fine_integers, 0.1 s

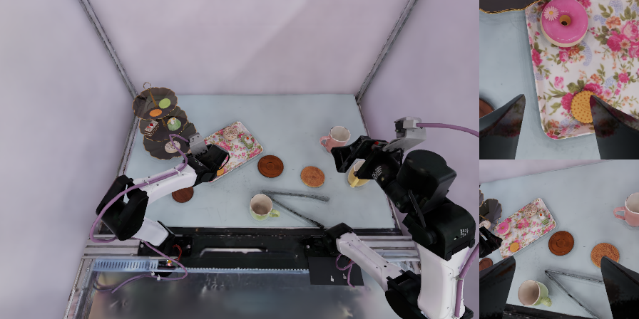R 156 -258 428, 94 20 -26, 12 -94 -31, 84. L 311 180 91, 73 32 -60, 44 -90 6, 64. Camera -176 9 951, 51 2 -86, 1 -100 -2
15578,-25806,42765,-22661,1256,-16712,8380,31101,17970,9114,-26086,-6500,-13157,6367

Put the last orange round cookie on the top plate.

15578,-25795,42779,-22653,1249,-16713,8380,28769,13157,8467,-26620,-8005,-10056,6298
